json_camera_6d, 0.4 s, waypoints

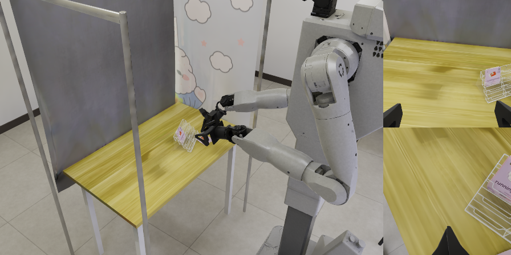R 63 19 2005, -65 74 19, -37 -52 77, 0. L 51 16 1669, -76 -6 65, 58 -52 62, 89. Base. Head 0 58. Camera 1312, 0 -83 -56
{"right": {"position": [0.063, 0.019, 2.005], "rotation": [-0.668, -0.426, -0.610, -0.368, -0.524, 0.768], "gripper": 0.000}, "left": {"position": [0.051, 0.016, 1.669], "rotation": [-0.301, -0.850, -0.432, 0.581, -0.523, 0.624], "gripper": 0.089}, "base": [0.000, 0.000, 0.000], "head": [0.000, 1.008]}

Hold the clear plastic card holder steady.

{"right": {"position": [0.063, 0.019, 2.005], "rotation": [-0.668, -0.426, -0.610, -0.368, -0.524, 0.768], "gripper": 0.000}, "left": {"position": [0.076, 0.024, 1.816], "rotation": [-0.385, -0.804, -0.454, 0.502, -0.595, 0.628], "gripper": 0.090}, "base": [0.000, 0.000, 0.000], "head": [0.000, 1.008]}
